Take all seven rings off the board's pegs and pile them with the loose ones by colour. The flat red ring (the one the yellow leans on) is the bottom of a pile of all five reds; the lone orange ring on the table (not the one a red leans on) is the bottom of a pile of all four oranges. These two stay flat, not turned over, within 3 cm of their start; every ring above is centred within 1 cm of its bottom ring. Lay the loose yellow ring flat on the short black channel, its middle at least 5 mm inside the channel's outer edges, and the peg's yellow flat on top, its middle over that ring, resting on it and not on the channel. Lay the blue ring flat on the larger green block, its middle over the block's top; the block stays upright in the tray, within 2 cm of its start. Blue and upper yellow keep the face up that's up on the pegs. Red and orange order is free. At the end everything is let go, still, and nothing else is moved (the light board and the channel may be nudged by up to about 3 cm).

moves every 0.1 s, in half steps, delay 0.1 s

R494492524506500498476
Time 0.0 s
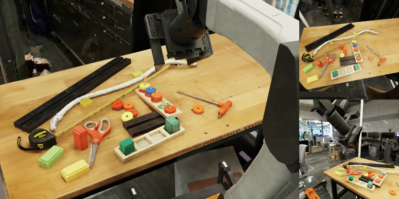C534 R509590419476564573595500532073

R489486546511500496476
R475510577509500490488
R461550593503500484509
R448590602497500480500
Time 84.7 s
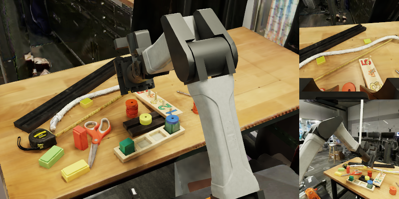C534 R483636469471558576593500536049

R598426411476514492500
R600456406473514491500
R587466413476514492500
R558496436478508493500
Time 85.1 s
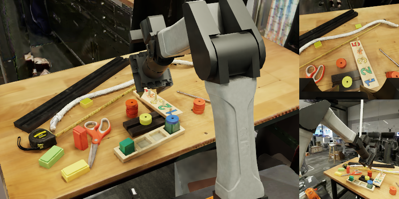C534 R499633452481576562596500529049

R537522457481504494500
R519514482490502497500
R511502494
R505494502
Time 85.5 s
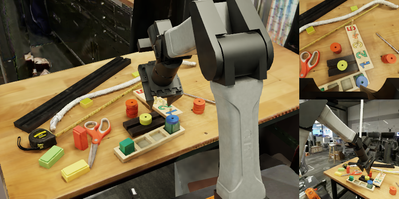C534 R503637446484582556596499528049

R505494502
R505494502
R505494502
R503494503
R501492502
R499492503
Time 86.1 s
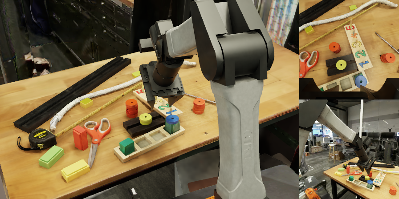C534 R504637446485582555596499527049

R499492503
R497492503
R497492503
R499492503
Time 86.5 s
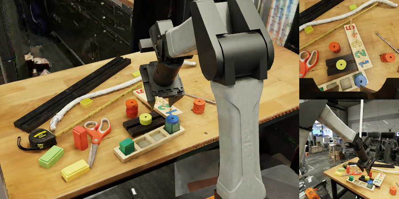C534 R504637446485582555596499527049

R499492503
R499492503
R499494503
R499494503
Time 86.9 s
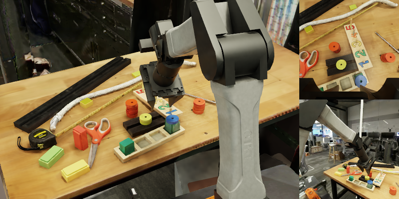C534 R504637446485582555596499527049

R499494503
R499494503
R499494503
R499494503
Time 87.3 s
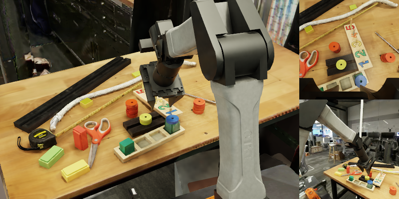C534 R504637446485582555596499527049

R499494503
R499494503
done
